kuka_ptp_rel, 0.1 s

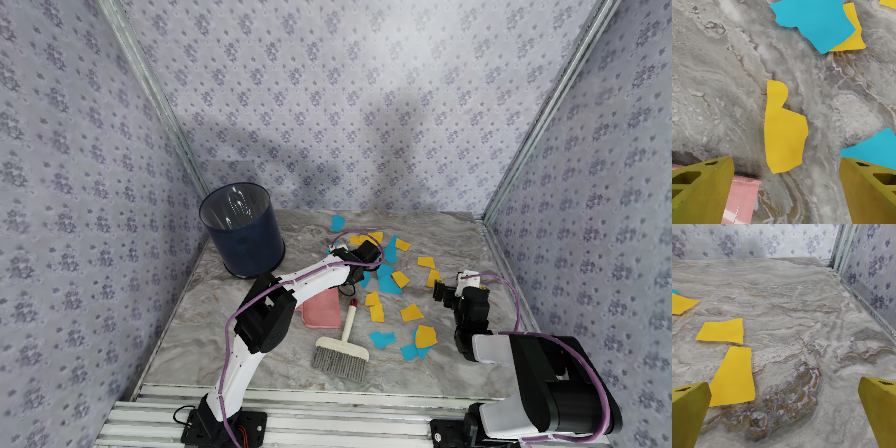R joints 0 89 20 46 12 0, 375 -345 76, 90 -22 -38, -20 -98 7, 93. L joints -44 130 105 -49 -27 -61, 419 24 48, 49 18 -86, 37 -93 2, 65. Camera -65 9 831, 68 4 -73, 4 -100 -2

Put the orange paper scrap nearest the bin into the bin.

L: PTP_REL {A1 -0.03, A2 -0.01, A3 -0.05, A4 -0.03, A5 -0.16, A6 -0.03}
L: GRIP(66.9)
